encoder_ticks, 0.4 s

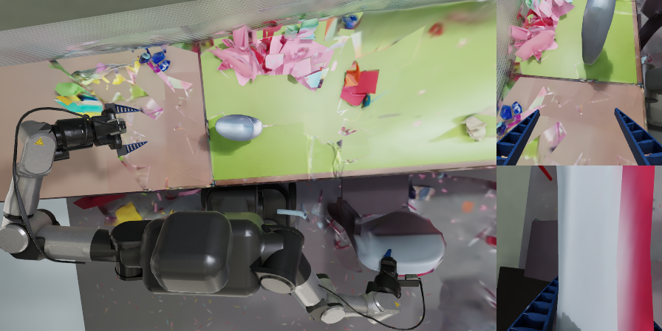R joints 44 -30 -60 -42 76 -52 50, -202 -671 -47, 33 -41 -85, -94 -17 -29, 49. L joints -32 100 -17 -104 -45 -71 -26, 347 251 292, 15 -62 -77, -98 -20 -3, 100. Camera 303 -211 1168, -9 12 -99, -1 -99 -12
2547,1712,1370,1567,2913,1459,2618,49,1688,3182,1856,863,1540,1242,1752,100

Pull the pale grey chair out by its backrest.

2543,1704,1355,1596,2909,1451,2595,7,1688,3182,1856,863,1540,1242,1752,101
